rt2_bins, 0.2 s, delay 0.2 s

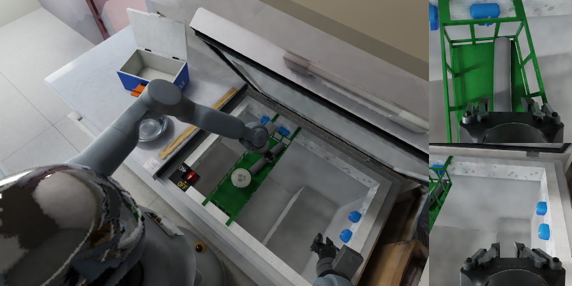R 423 -356 57, 61 9 -78, 14 -99 0, 24. L 624 -26 -101, 32 -18 -93, -15 -98 13, 54. Camera 117 -136 883, 36 31 -88, 65 -76 0

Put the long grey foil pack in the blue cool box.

0 128 128 128 128 128 128 195 128 128 127 127 128 127 139
